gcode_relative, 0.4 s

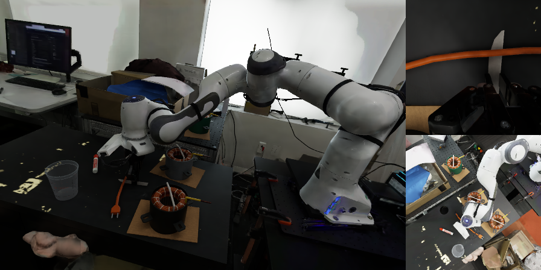R 682 -18 15, -1 0 -100, 11 -99 -1, 18. Camera 406 577 572, 6 -90 -44, -98 -14 16

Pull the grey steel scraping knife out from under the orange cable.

G91 G1 X0.0 Y0.0 Z0.0 A0.0 B0.0 C0.0 S0.0
